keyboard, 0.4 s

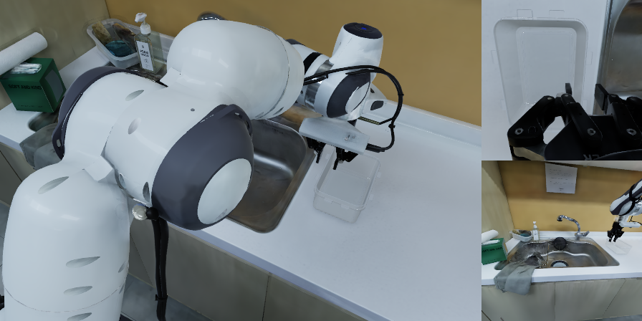R 213 669 605, -1 100 0, -89 0 46, 39. Camera 1051, 0 74 67, 100 0 0

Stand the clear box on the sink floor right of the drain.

> f12
